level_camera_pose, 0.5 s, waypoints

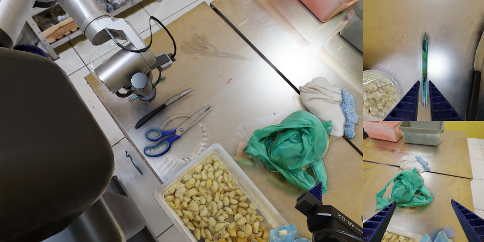R 322 529 18, 51 57 64, 79 -1 -62, 103. L -111 765 373, 4 96 29, 59 21 -78, 19. Camera 785, 1 94 33, 100 -1 0
R581632255551557564579499438103 L472691343504596529559521422019

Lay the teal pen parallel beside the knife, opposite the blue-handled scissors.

L479672351504596529560521422044
